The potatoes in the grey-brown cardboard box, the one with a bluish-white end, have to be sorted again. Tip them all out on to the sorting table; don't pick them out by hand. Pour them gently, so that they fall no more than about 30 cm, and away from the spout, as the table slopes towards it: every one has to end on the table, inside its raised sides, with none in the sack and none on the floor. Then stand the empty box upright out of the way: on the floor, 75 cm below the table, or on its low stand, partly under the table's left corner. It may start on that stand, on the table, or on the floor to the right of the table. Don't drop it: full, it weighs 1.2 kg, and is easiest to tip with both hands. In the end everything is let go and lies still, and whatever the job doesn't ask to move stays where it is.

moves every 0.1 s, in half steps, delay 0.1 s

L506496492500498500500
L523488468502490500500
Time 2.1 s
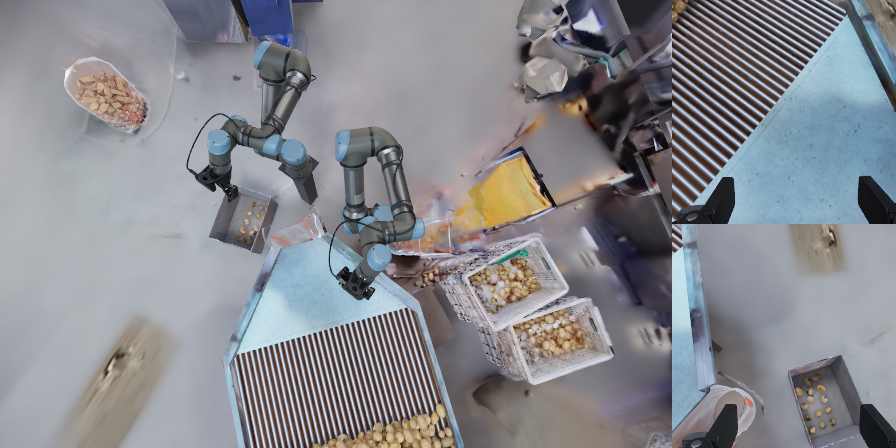C581 R384833330473587460418501558087 L515833234470587461421500561088

L549474430506478501500
L579462392510464500500
L610456362513454501500
L640460338515444501500
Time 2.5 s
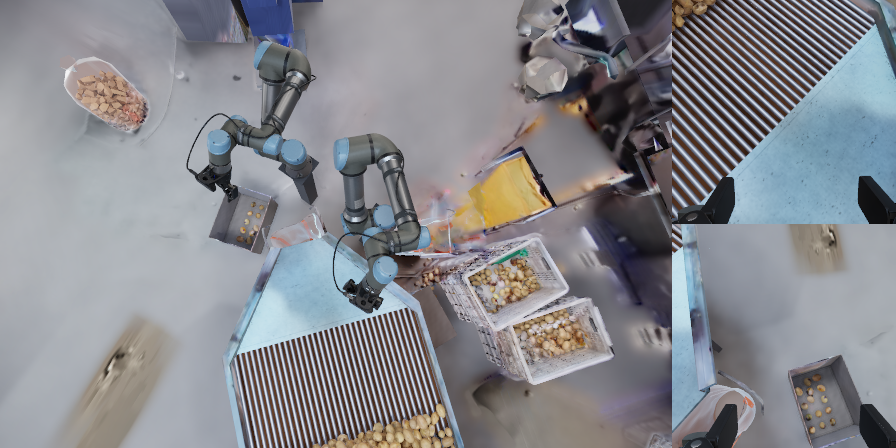C581 R384833330473587460418501558087 L527827217477589461411497545088

L672468320515438501500
L699478312515432501500
L728496311515430501500
L748514318515428501500
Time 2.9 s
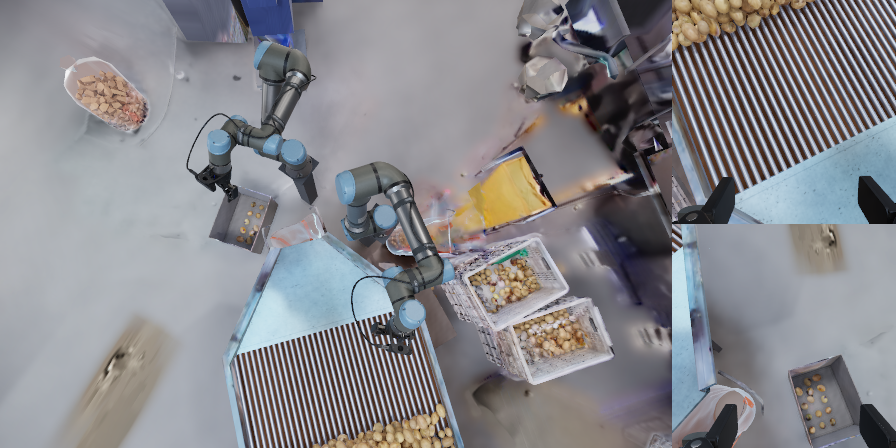C581 R384833330473587460418501558087 L561822184493593463400494505088

L762534335512428499500
L768552357512428499500
L764564382510432498500
L749574408508438500500
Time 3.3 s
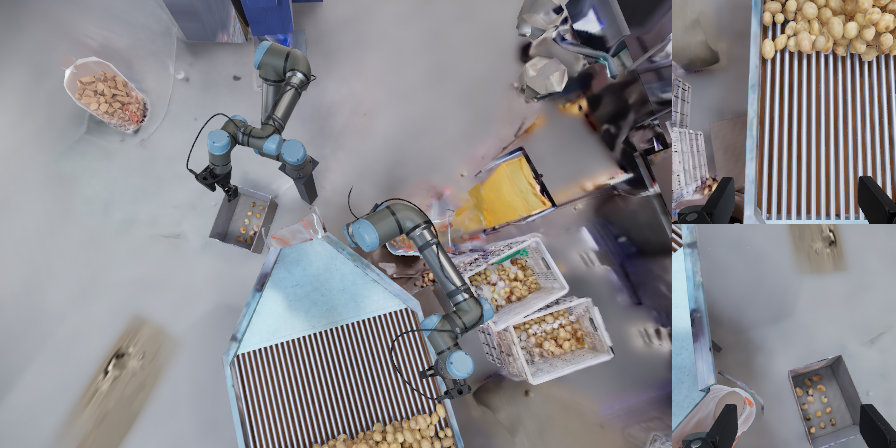C581 R384833330473587460418501558087 L608830157508595471408496461088

L723578435506446499500
L688572454506456499500
L641556472506466499500
L589538485504480499500
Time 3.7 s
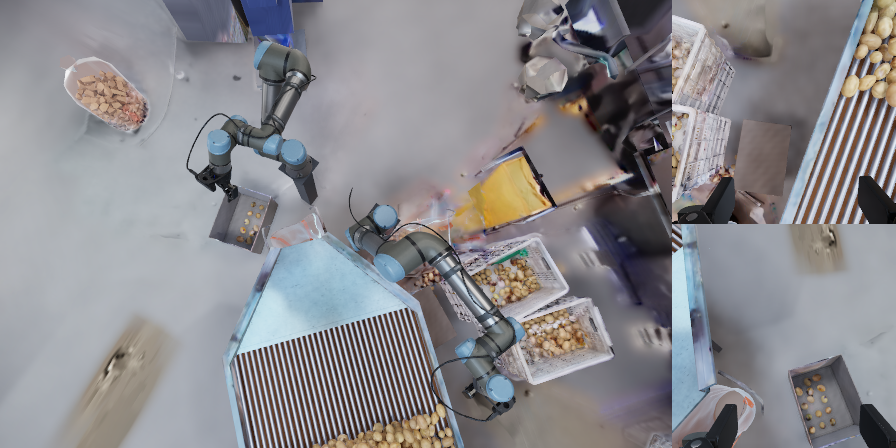C581 R384833330473587460418501558087 L644843147517596478423499436088

L538518497500490500500
L510506500
hold
hold
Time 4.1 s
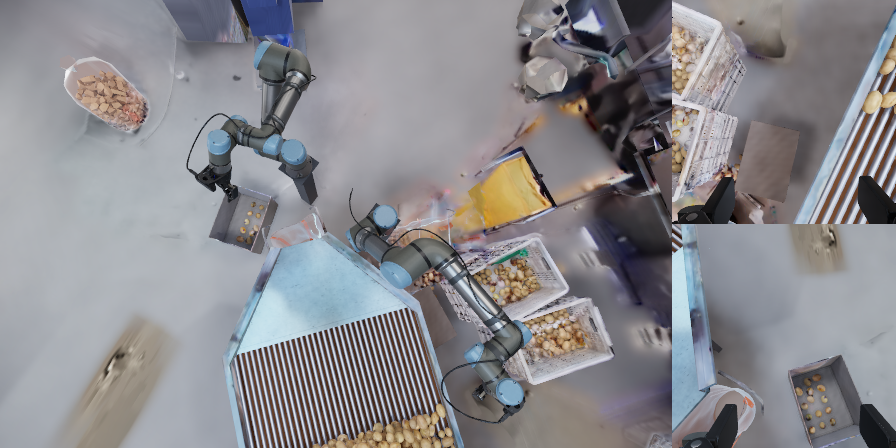C581 R384833330473587460418501558087 L648845146517596479426499433088

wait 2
R492504494500502500500
R470518478500510500500
R435540460501520498500
R398568445503530495500
R364596440503538495500
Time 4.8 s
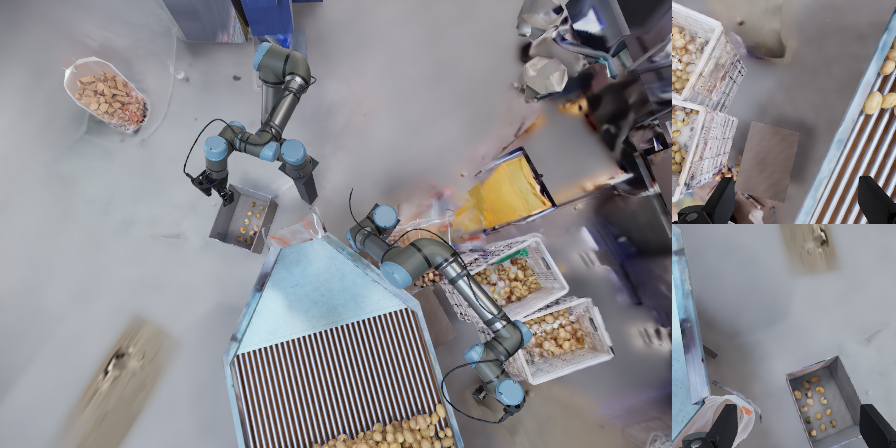C581 R374838324470588463425502566087 L649845146518596479426499433088

R337628449503544495500
R311656470503550495500
R300684499502552493500
R298704531502554493500
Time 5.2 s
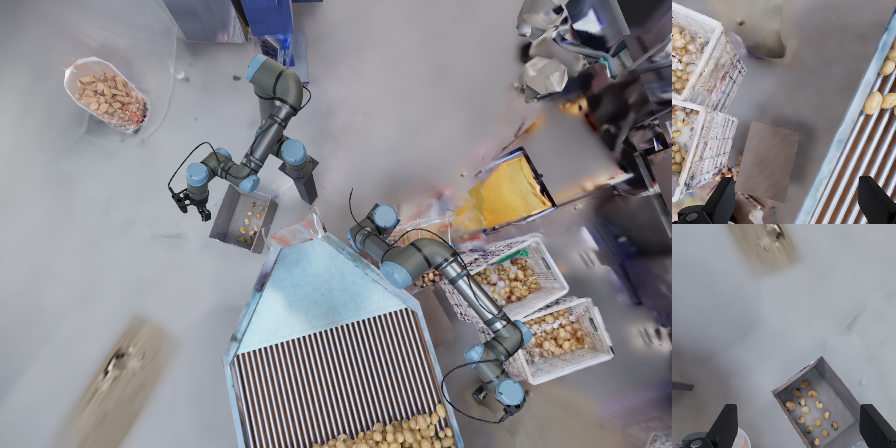C581 R342864317463589474447503585087 L649845146518596479426499433088

R310720565502554493500
R329722593501554494500
R359714613501550494500
R389696620501544496500
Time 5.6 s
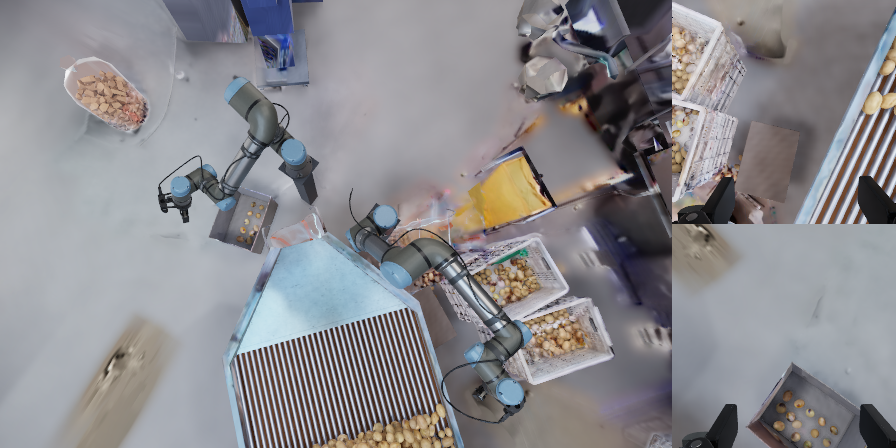C581 R310904332461591487478504597087 L649845146518596479426499433088

R418668613501536496500
R447630593500528498500
R470580561500518498500
R490536527500508498500
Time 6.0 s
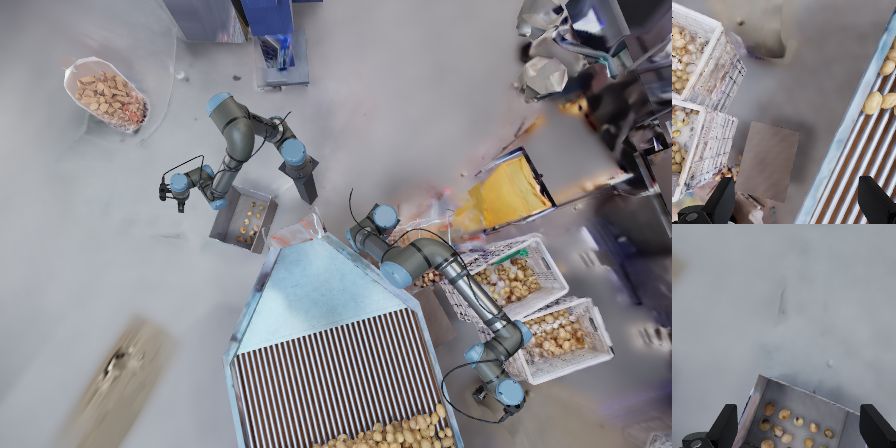C581 R299929349461592495497504600087 L649845146518596479426499433088

R498510509
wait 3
R498508500
R498530499
R496566499500504500500
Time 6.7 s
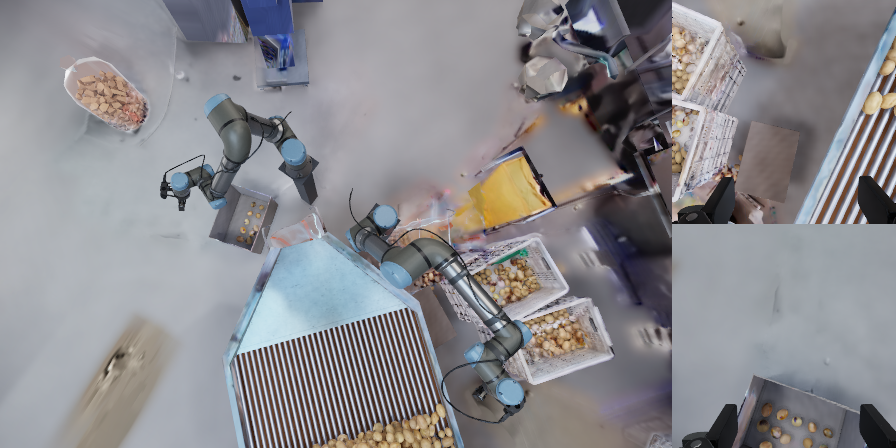C581 R298931350461592495498504600087 L649845146518596479426499433088

R499604502501508498500
R506638509501510498500
R515662513501510496500
R528684522501512496500
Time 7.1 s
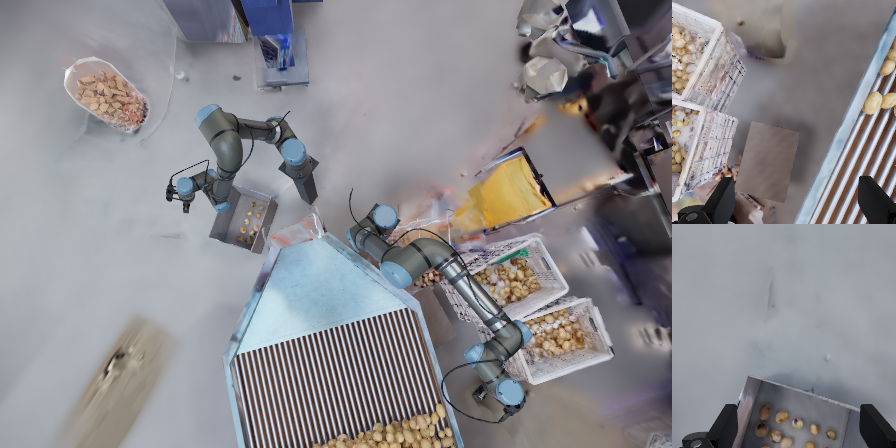C581 R299954351462592497503504600087 L649845146518596479426499433088

R541698531501514496500
R558708545501514496500
R575708556501514496500
R593706568501516496500
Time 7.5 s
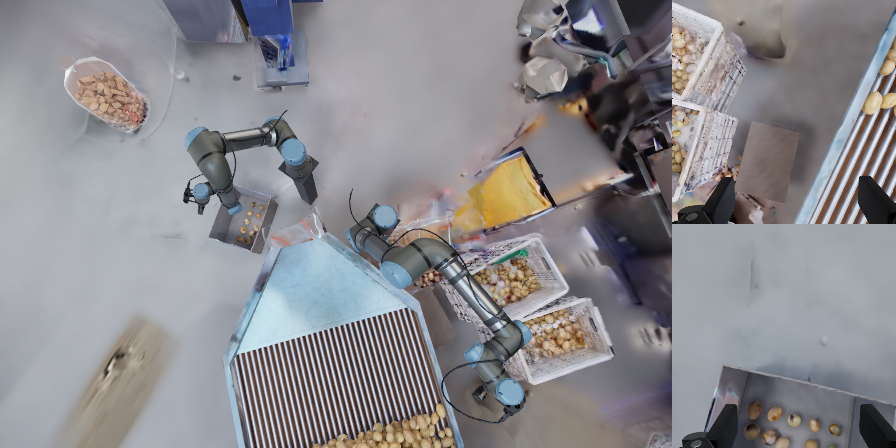C581 R308990358465594501512504599087 L649845146518596479426499433088

R608696579501516496500
R620680586501516496500
R628660592503514495500
R630640596503514495500
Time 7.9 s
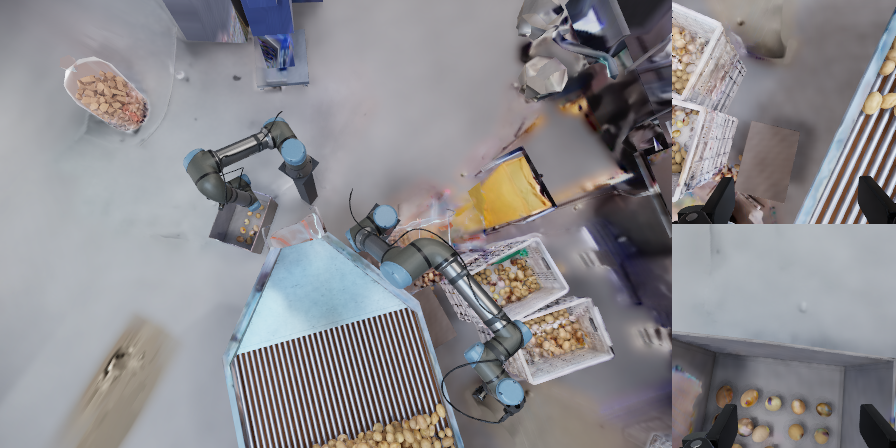C581 R328999373467594505522503598087 L649845146518596479426499433088

R630618594501514498500
R622594588501512498500
R610572580501510498500
R590554567501508498500
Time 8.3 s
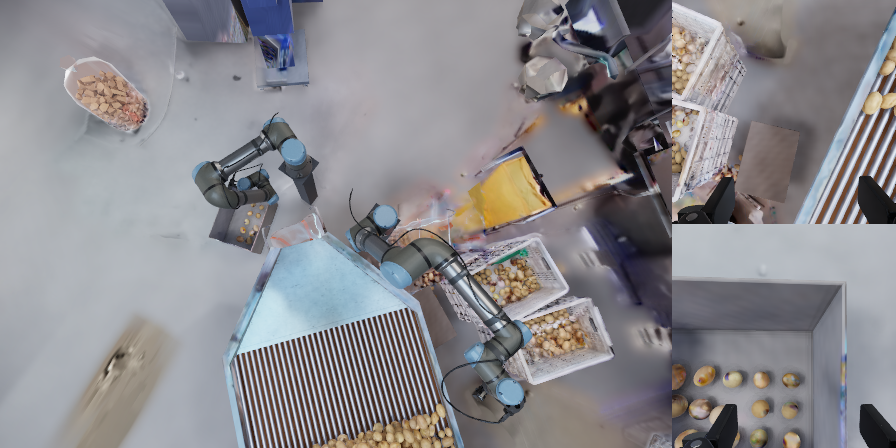C581 R350999389469595508529501596087 L649845146518596479426499433088

R570536549501506498500
R543522533
R520508514
R505502505
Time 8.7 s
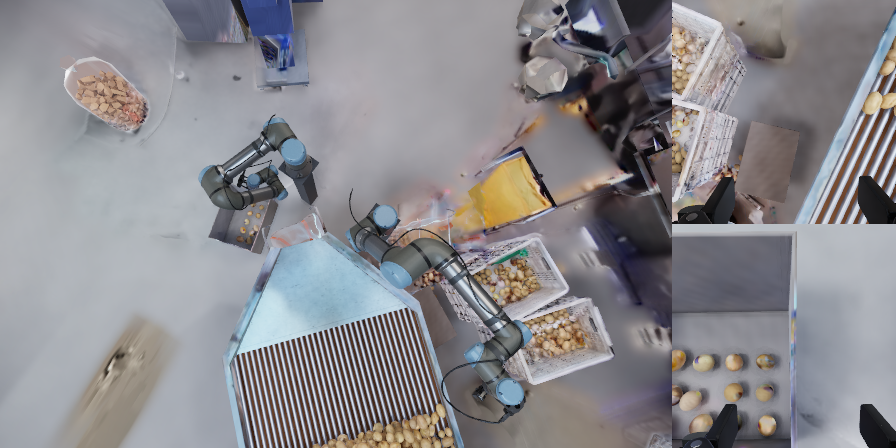C581 R359999395471595509531500595087 L649845146518596479426499433088

hold
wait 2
R492528502
R476586504
R460640506
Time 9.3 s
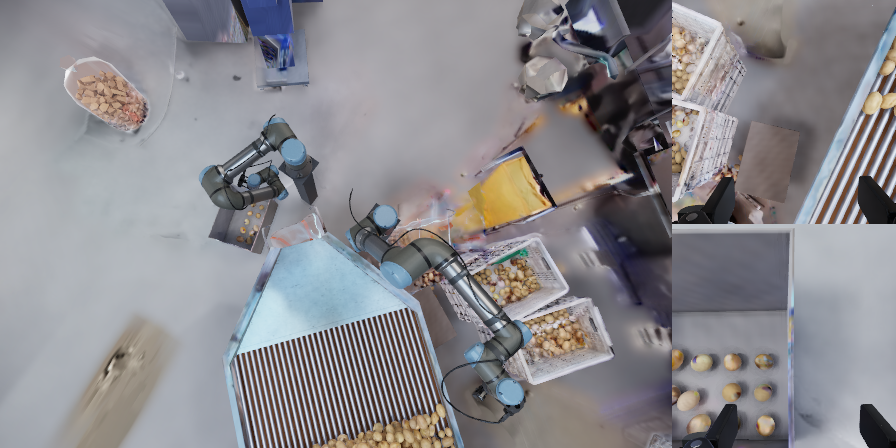C581 R358999396470595509532500595087 L649845146518596479426499433088

R465630507498500499500
R481570505
R497518503
R500500500
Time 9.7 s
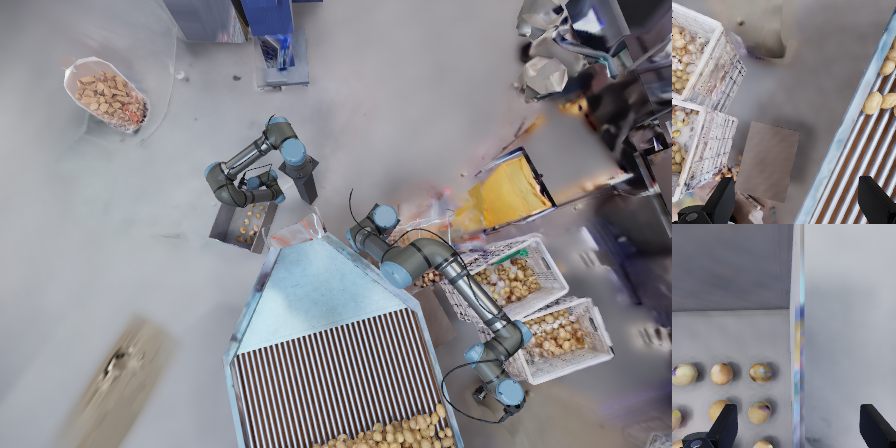C581 R353999397471595509532501595087 L649845146518596479426499433088

hold
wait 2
R498500499500500500460
R498500499500500500460
R500500498500500500460
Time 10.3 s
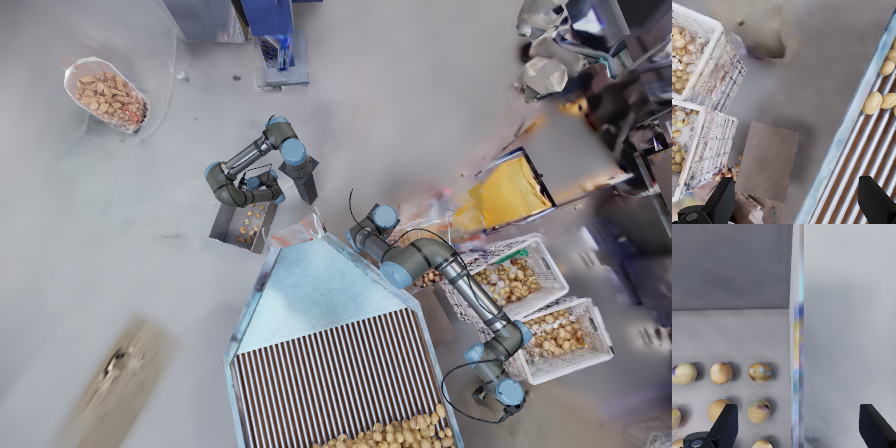C581 R353999397471595509532501595071 L649845146518596479426499433088

R500500500500500500460
R500500500500500500460
R500500500500500500460
R500500500500500500463
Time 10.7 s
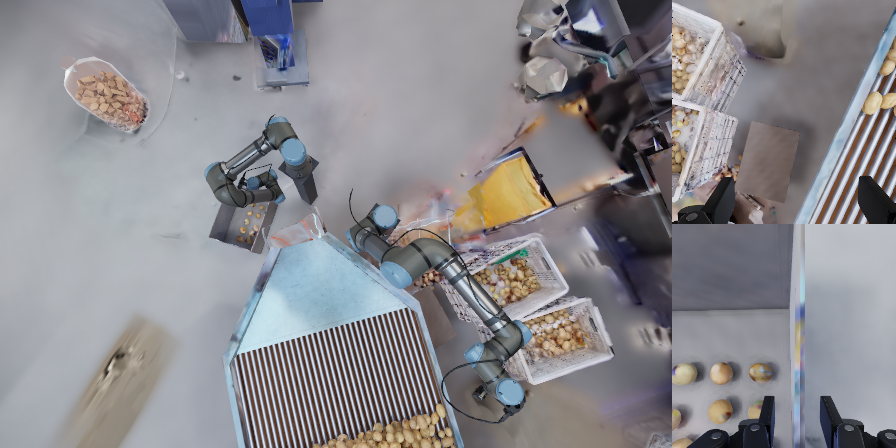C581 R353999396471595509532501595022 L649845146518596479426499433088

R500500500500500500478
R500500500500500500493
R500500500500500500493
R500500500500500500493
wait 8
R490456509510500498493
R478410520521500495493
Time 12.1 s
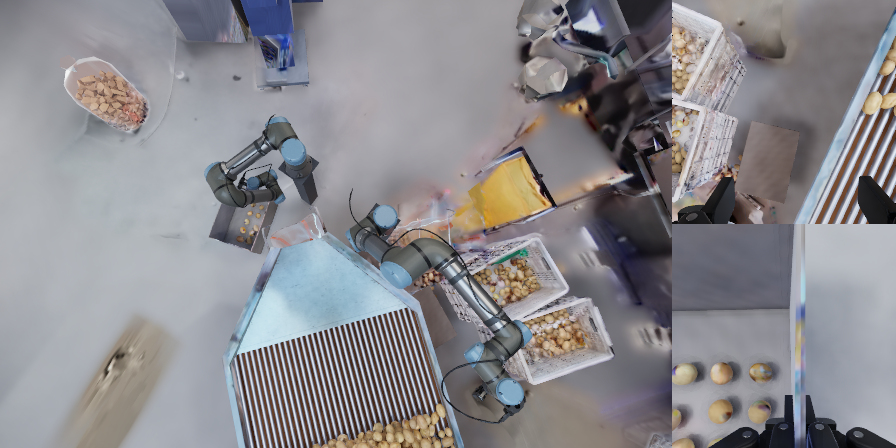C581 R353999397472595509532500595006 L649845146518596479426499433088

R462378532530500495493
R455382536530500495493
R448386539530494495493
R444388542530490495493
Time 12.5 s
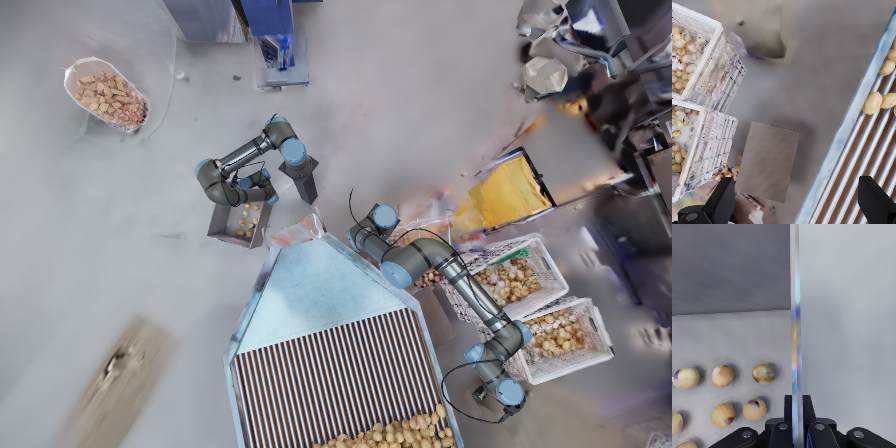C581 R346999403475593527530481593007 L649845146518596479426499433088

R443392545530482495493
R441392545532478496493
R443396545532472496493
R443400543532472496493
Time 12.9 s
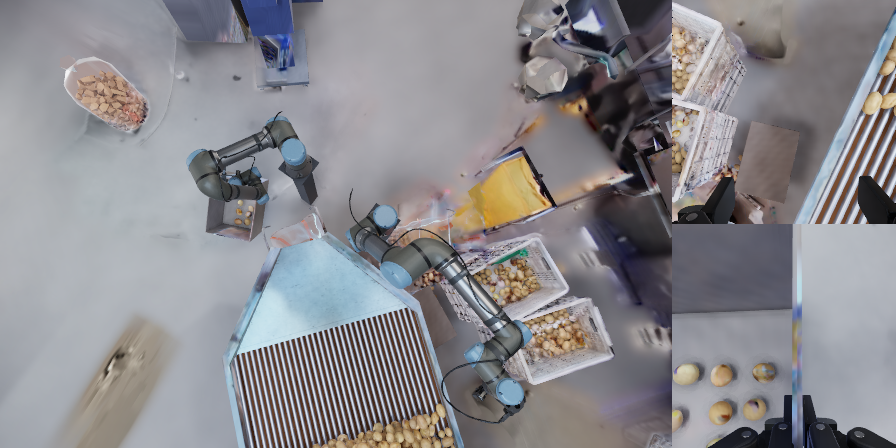C581 R335999411473587542517462591007 L649845146518596479426499433088

R448408539532472496493
R451410537534472498493
R459418535537474499493
R462422530537476499493
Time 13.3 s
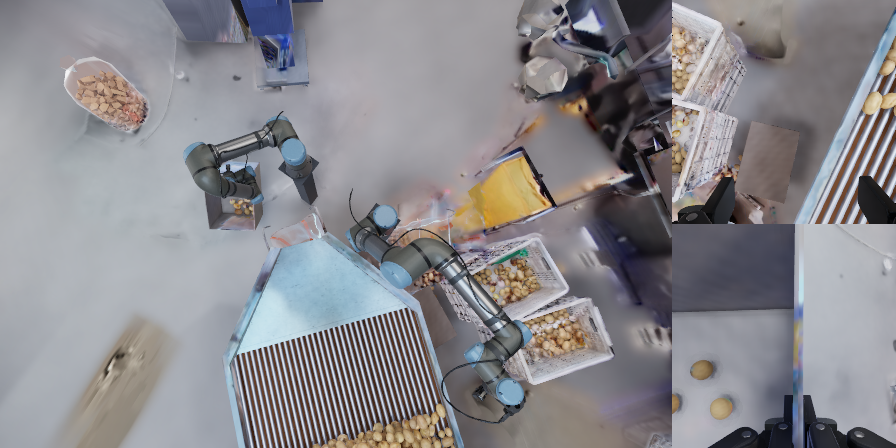C581 R327999418467577554501443582007 L649845146518596479426499433088

R465428525537480501493
R468428522540482503493
R467412525526482504493
R465390527513482503493
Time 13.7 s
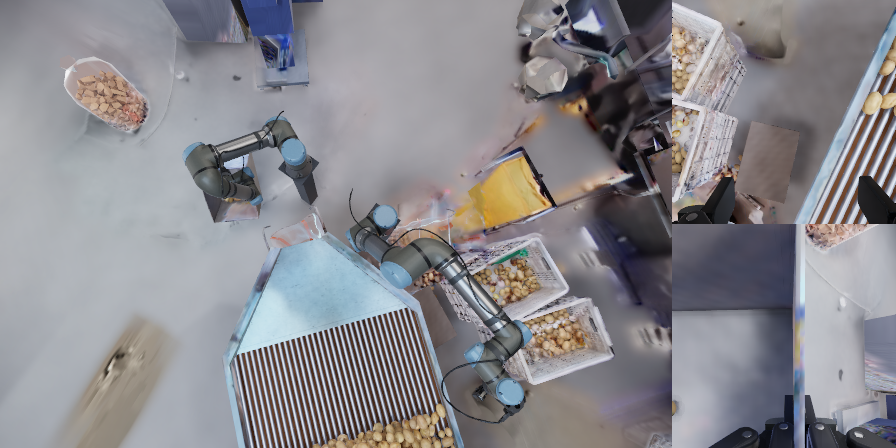C581 R321998422459563566492426566007 L649845146518596479426499433088

R474374519500488502493
R485372508500494500493
R494370501500494500493
R496368501500492500493
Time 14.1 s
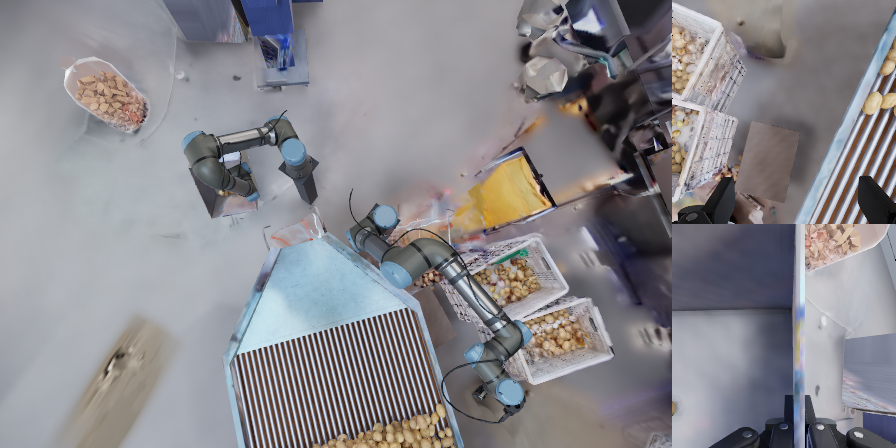C581 R317975425455563563488426566006 L649845146518596479426499433088

R500370498500490500493
R499368496500488500493
R501370494500484500493
R500370492500482502493
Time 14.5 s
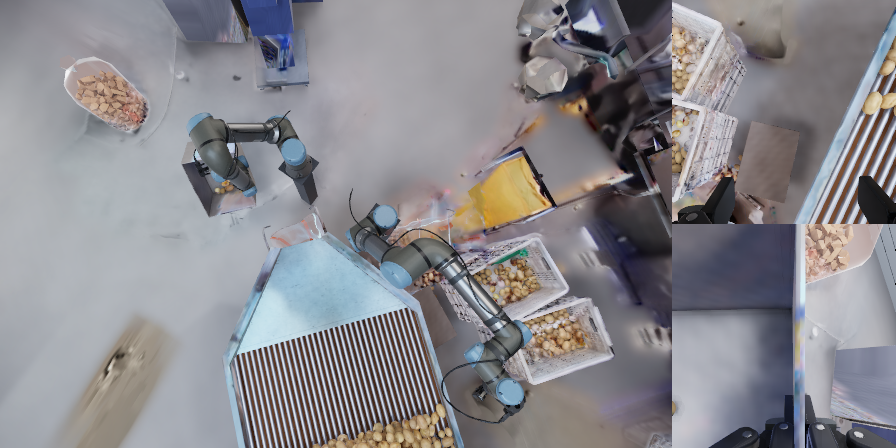C581 R317951424450563559483426565006 L649845146518596479426499433088

R503372487500480502493
R502372483500480502493
R505372476500478500493
R504372472498476500493
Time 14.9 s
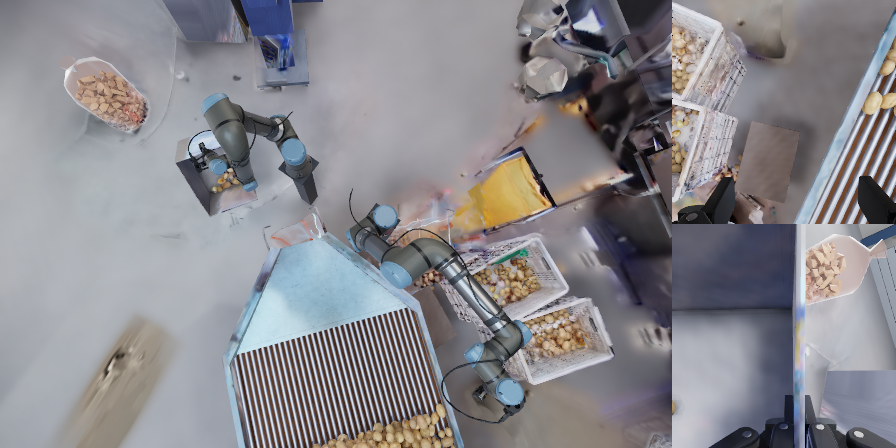C581 R318929421443563553475425562006 L649845146518596479426499433088

R506372466498474500493
R506374464500474500493
R508376457500474500493
R508378455500472500493
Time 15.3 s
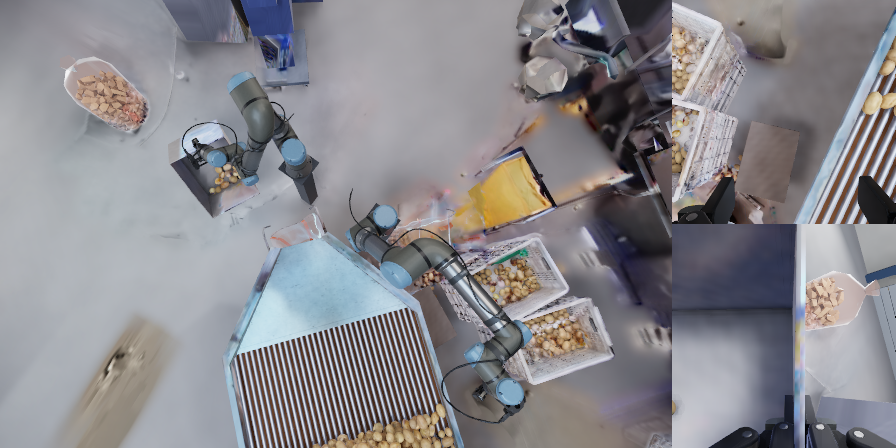C581 R319906415435563543465426557006 L649845146518596479426499433088

R508380447499472502493
R509382442500474502493
R511386436500476502493
R512386431500476500493
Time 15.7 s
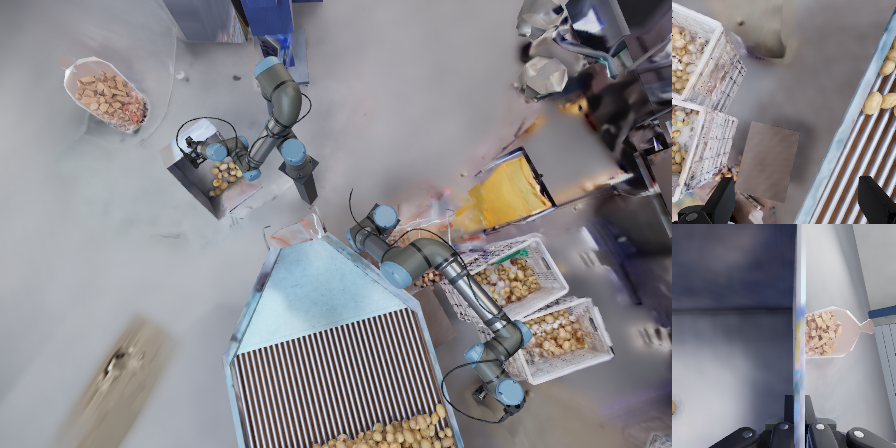C581 R321885405429563531456426551006 L649845146518596479426499433088

R515390426498476500493
R514392422498476500493
R516396420499476502493
R517398418500478502493
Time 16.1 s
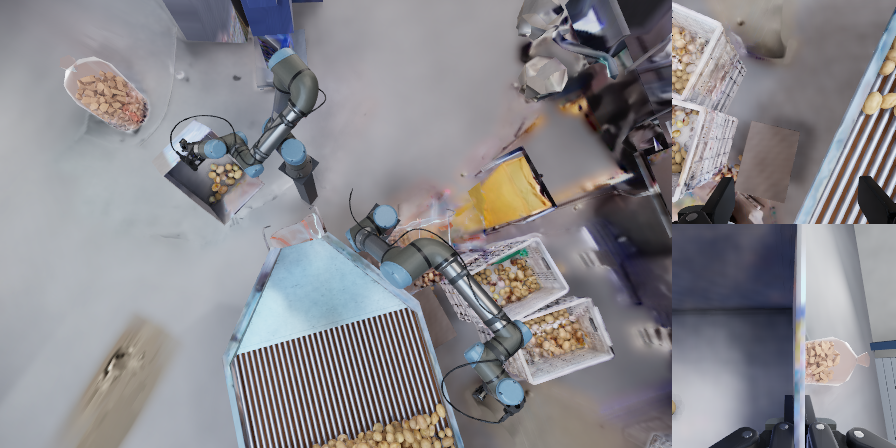C581 R324866392425563520449426544006 L649845146518596479426499433088

R520402413500480502493
R519402411500482500493
R519406407498482500493
R519408407498484500493
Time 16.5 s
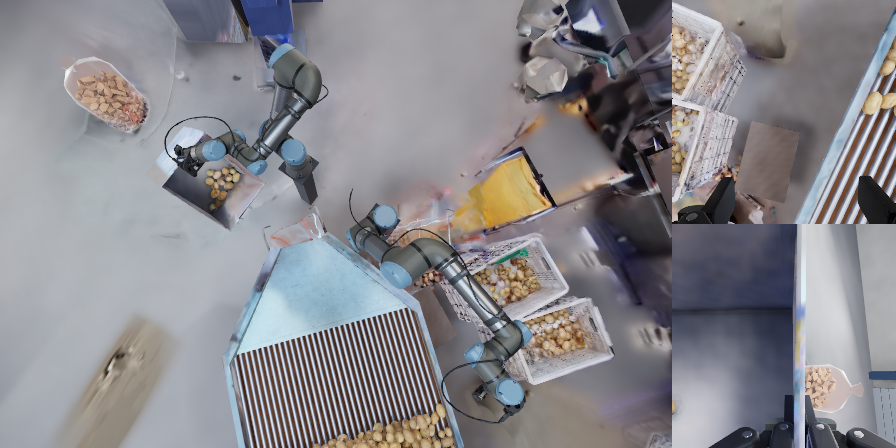C581 R328849376423563511444426537006 L649845146518596479426499433088

R520412403499484502493
R520414403500486502493
R520416398500486502493
R522420398500488500493
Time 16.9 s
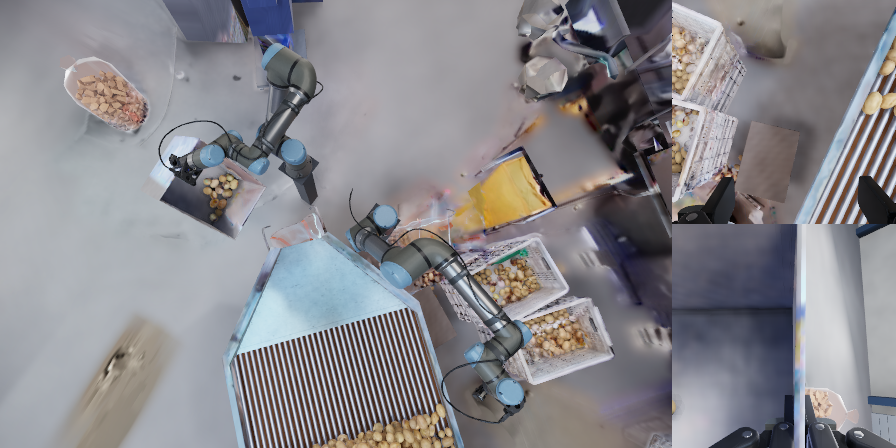C581 R331834358423563503441426531006 L649845146518596479426499433088

R522422398498490500493
R524424395498490500493
R521426394499492502493
R523428391500492502493
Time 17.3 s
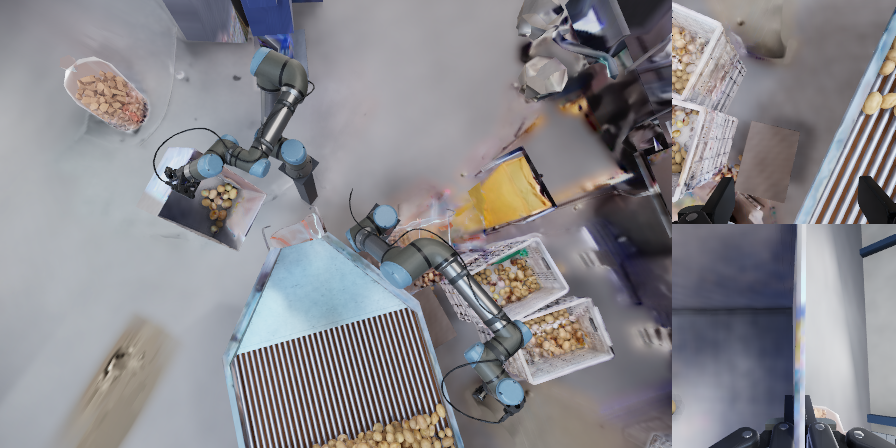C581 R336821339423563498439426528006 L649845146518596479426499433088

R516448420
R510466450500496500493
R506482472
R506480472
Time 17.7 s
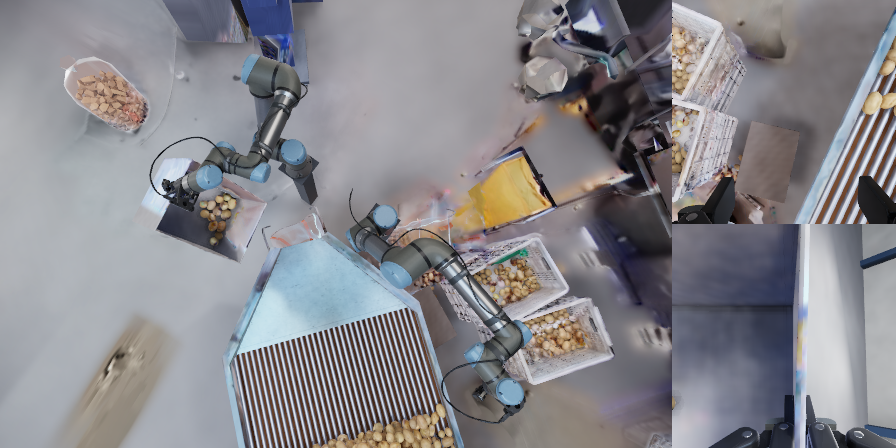C581 R338814328423563496438426526006 L649845146518596479426499433088

R507482469
R506480472498498500493
R505480470
R504480474
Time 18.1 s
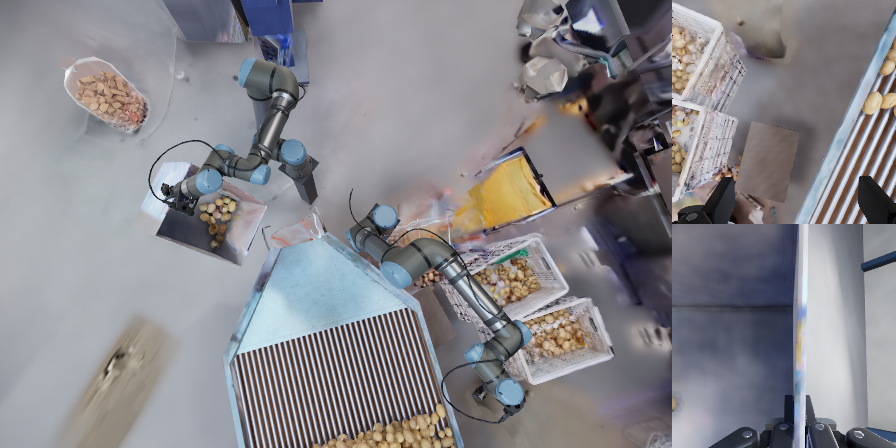C581 R339811323423563495438426525006 L649845146518596479426499433088

R506482472
R506480474500498502493
R507480469
R505480470
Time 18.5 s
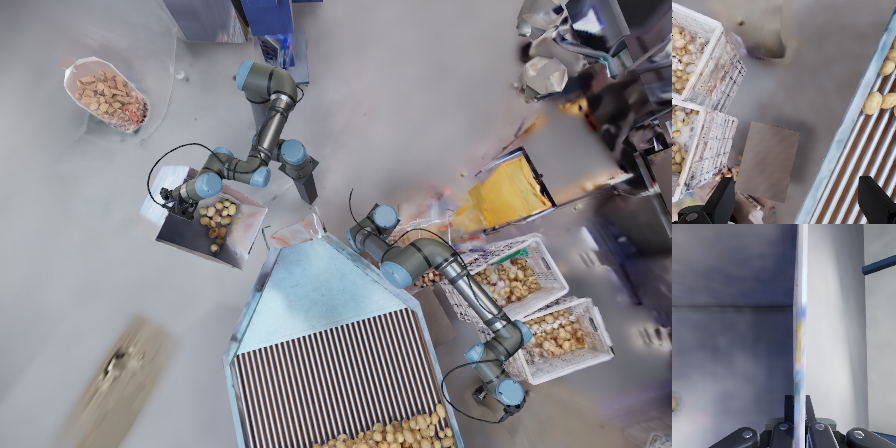C581 R341808318423563494438426525006 L649845146518596479426499433088

R505482470
R505480470
R506480472
R506480472500498500493
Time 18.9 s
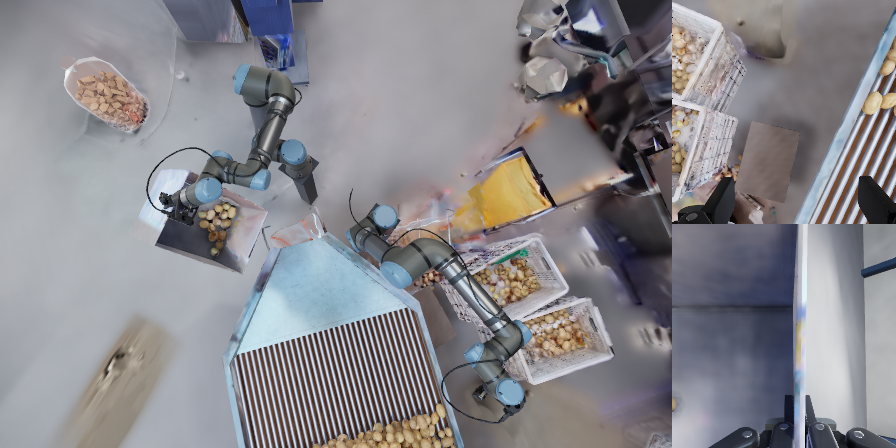C581 R342806313423563494438426525006 L649845146518596479426499433088

R505484476
R505486476
R505488478
R504486481
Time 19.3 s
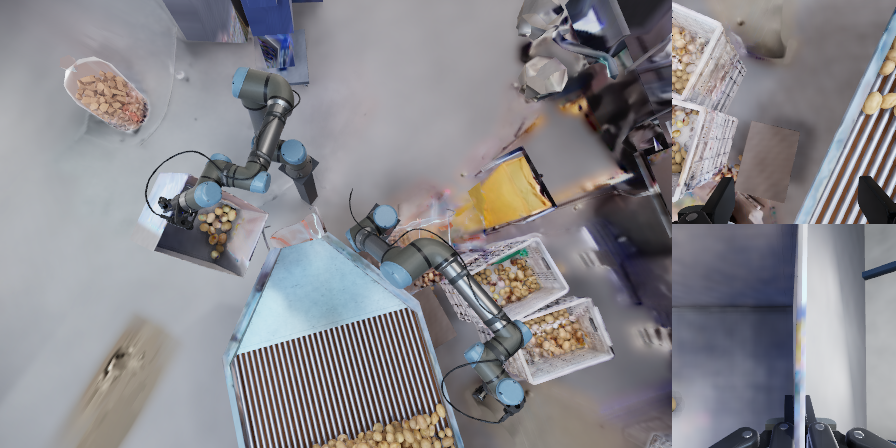C581 R343804309423564494437426524006 L649845146518596479426499433088

R502486483
R503488485
R503490485
R501490487
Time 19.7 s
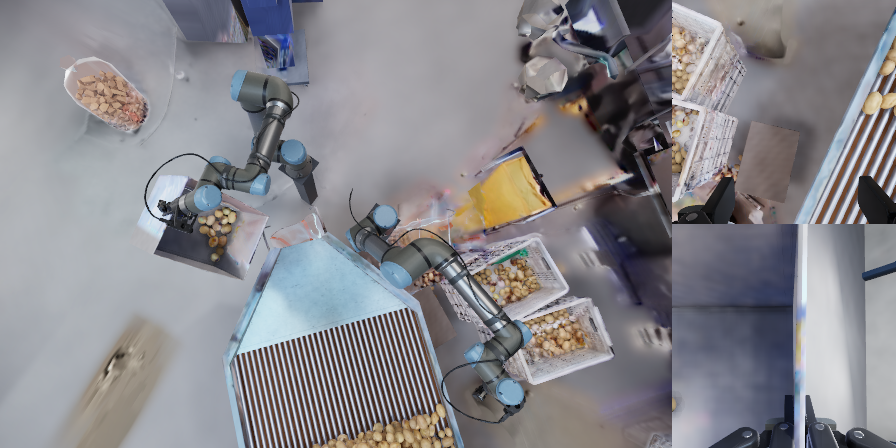C581 R343802306423564494437426524006 L649845146518596479426499433088

R501490487
R502492489
R502492491
R500492492
